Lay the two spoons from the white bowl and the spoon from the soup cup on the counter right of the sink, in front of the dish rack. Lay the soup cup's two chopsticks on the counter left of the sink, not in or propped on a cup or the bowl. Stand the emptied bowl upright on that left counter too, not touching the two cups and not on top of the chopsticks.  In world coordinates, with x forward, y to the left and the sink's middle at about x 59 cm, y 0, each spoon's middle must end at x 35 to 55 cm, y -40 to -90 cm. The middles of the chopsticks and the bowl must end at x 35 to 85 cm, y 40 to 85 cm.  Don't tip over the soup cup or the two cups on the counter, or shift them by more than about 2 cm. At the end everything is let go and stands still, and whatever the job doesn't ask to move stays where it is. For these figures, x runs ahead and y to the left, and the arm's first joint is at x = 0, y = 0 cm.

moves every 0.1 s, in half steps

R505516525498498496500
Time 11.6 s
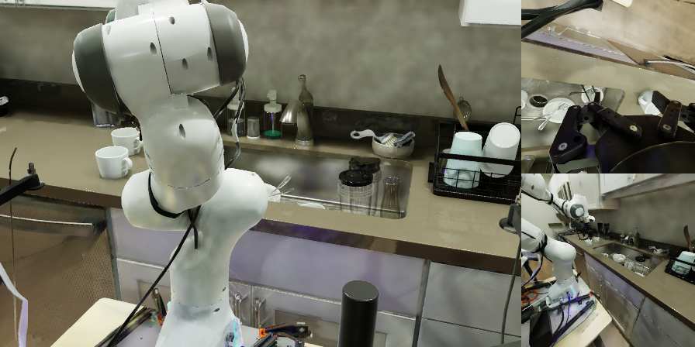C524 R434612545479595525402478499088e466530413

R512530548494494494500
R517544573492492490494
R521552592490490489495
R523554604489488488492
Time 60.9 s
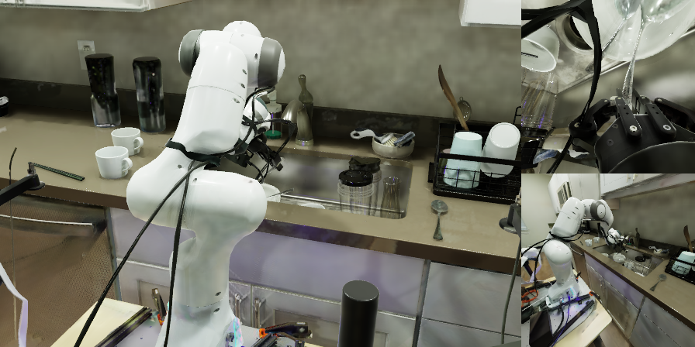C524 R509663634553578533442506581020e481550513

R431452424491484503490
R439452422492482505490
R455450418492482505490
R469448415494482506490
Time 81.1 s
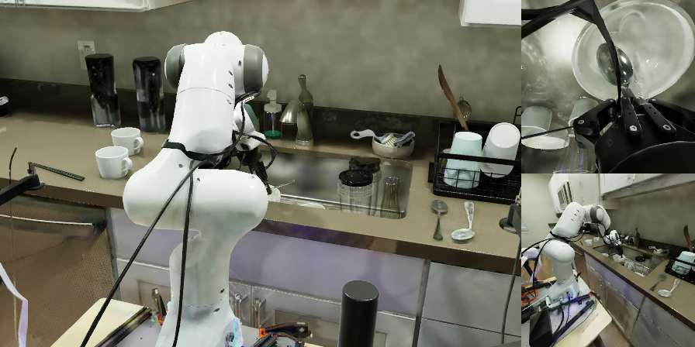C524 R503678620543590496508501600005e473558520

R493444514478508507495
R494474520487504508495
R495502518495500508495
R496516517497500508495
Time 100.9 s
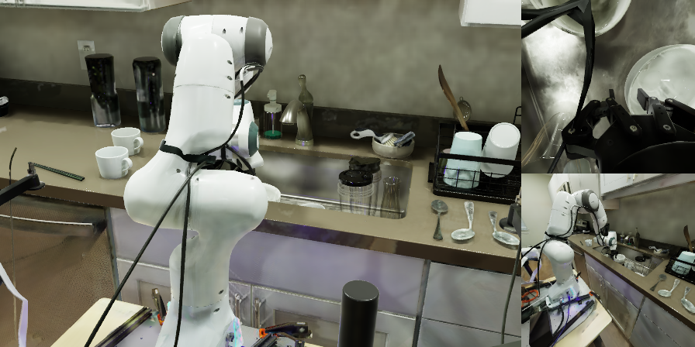C524 R485684602505599513530486594045e475542507

R503524517507498500500
R503524517506498502500
R503520517
R503514517
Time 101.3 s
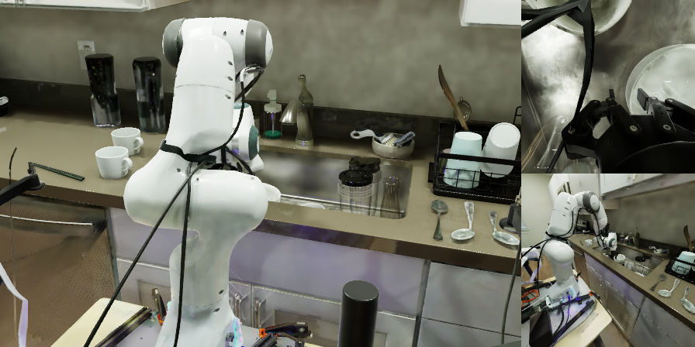C524 R485686602505599514530486594045e475544509

R503510517507498500500
R503506514507498500500
R503506514507498500500
R502506508
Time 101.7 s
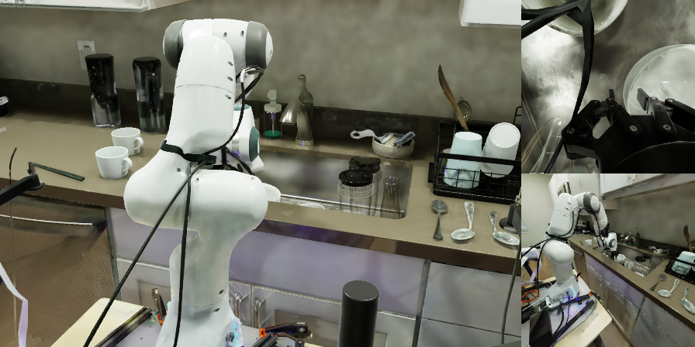C524 R485687604505599516530484594045e475544509

R501506506
hold
hold
hold
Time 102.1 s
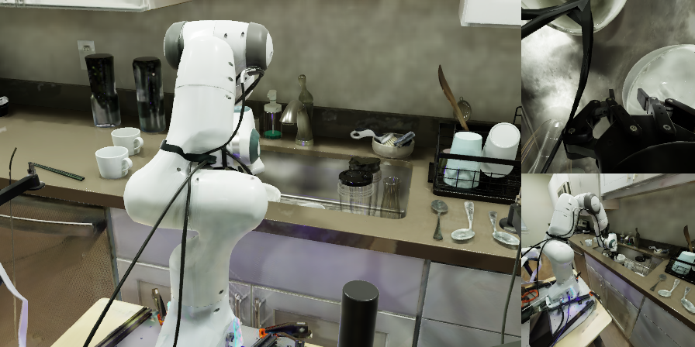C524 R485687604505598517529482594045e475545510

hold
hold
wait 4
R498498499499502502460
R498498499499502502460
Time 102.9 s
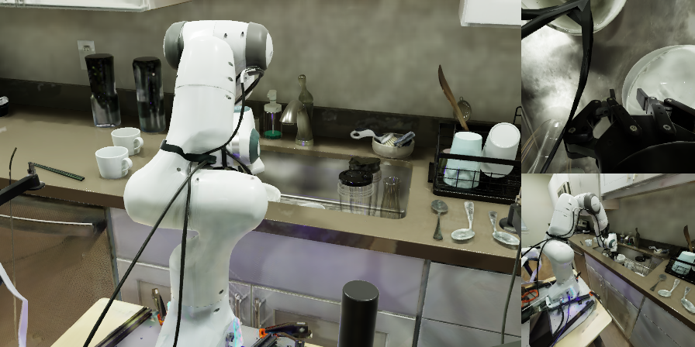C524 R485687604505598517529482594038e475545510

R499498497497500501460
R499498497497500501467
R499498497497500501476
R499498497497500501485
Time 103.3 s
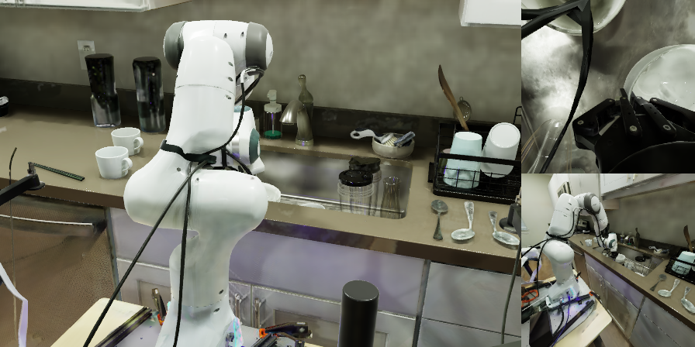C524 R485687604505598517530483594007e475545510

R499498497498500499493
R498496499500500500493
R498496499500500500493
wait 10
R498474499
